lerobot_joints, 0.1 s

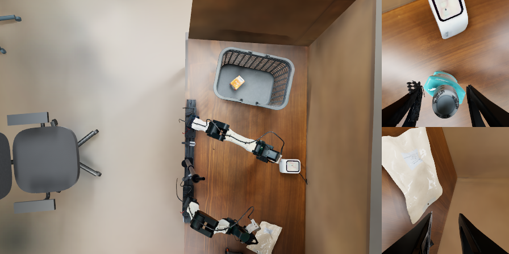R joints -24 97 41 30 9 -79, 411 -463 133, 76 -50 -42, 27 -34 90, 36. L joints -22 115 101 -48 -1 0, 464 70 167, 45 -17 -88, -37 -93 -1, 63. Camera -56 186 2009, 3 2 -100, 100 3 3
{"right_j1.pos": -23.8, "right_j2.pos": 96.7, "right_j3.pos": 41.2, "right_j4.pos": 30.4, "right_j5.pos": 9.0, "right_j6.pos": -78.7, "right_grip.pos": 34, "left_j1.pos": -21.7, "left_j2.pos": 114.6, "left_j3.pos": 100.5, "left_j4.pos": -47.9, "left_j5.pos": -0.8, "left_j6.pos": 0.3, "left_grip.pos": 60}

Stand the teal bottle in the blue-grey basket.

{"right_j1.pos": -23.8, "right_j2.pos": 96.7, "right_j3.pos": 41.2, "right_j4.pos": 30.4, "right_j5.pos": 9.0, "right_j6.pos": -78.7, "right_grip.pos": 34, "left_j1.pos": -21.8, "left_j2.pos": 111.6, "left_j3.pos": 97.1, "left_j4.pos": -45.3, "left_j5.pos": -0.6, "left_j6.pos": 0.1, "left_grip.pos": 60}
